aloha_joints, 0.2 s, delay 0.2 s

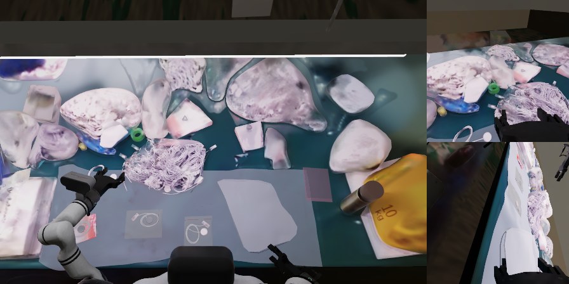R joints -46 109 -74 -85 -76 -82 -13, 148 -262 76, 66 56 -51, 50 18 85, 64. L joints -10 -113 46 114 130 91 -150, 417 324 218, 77 -23 -60, -28 -96 1, 64. Camera 24 -42 1283, 44 0 -90, -1 -100 0
[-0.169, -1.978, 0.803, 1.984, 2.262, 1.581, -2.616, 1.00, -0.801, 1.909, -1.298, -1.478, -1.333, -1.422, -0.234, 1.00]

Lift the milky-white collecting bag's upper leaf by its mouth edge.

[-0.169, -1.978, 0.803, 1.984, 2.262, 1.581, -2.616, 1.00, -0.777, 1.915, -1.303, -1.454, -1.339, -1.412, -0.243, 1.00]
